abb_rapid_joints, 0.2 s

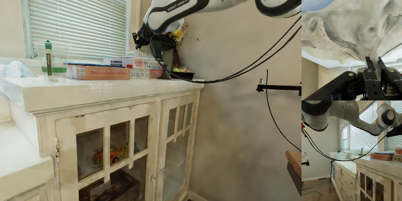R joints -10 49 -16 -52 -5 152 25, 893 -328 177, 66 -42 -62, 57 82 5, 9. Camera 396 509 63, 42 -89 -20, -90 -44 6
MoveAbsJ [-10.2,49.3,-15.9,-52.3,-5.1,151.7,25.2], vmax, fine, tool0;
g_MoveTo 9.1;

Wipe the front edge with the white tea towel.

MoveAbsJ [-10.3,51.2,-16.5,-51.1,-5.6,152.8,25.5], vmax, fine, tool0;
g_MoveTo 0.2;
